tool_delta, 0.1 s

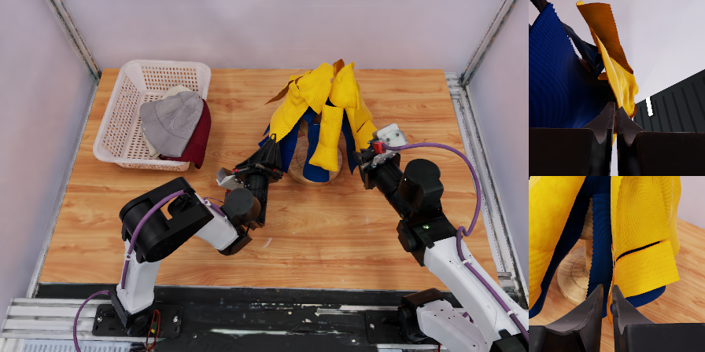R 189 746 481, -43 12 90, 88 -14 44, 10. L -1 756 526, 10 -18 98, -65 -76 -7, 2. Camera 962, -2 87 50, 100 2 0

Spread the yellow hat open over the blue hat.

R482501501498494502490 L513483492506501507498
